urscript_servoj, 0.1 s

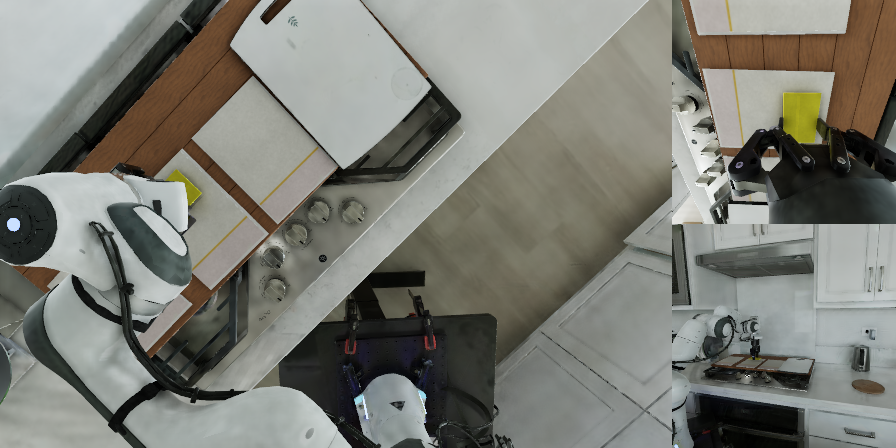R joints 23 34 18 -77 -10 108 89, 574 417 82, -3 0 -100, 74 67 -2, 58. Camera 620 157 759, -16 -4 -99, -5 -100 4
servoj([0.3939, 0.5877, 0.3162, -1.3522, -0.1826, 1.8833, 1.5477])
rq_move(84)

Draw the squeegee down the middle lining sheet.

servoj([0.4125, 0.5965, 0.3062, -1.3514, -0.2048, 1.9115, 1.5914])
rq_move(115)
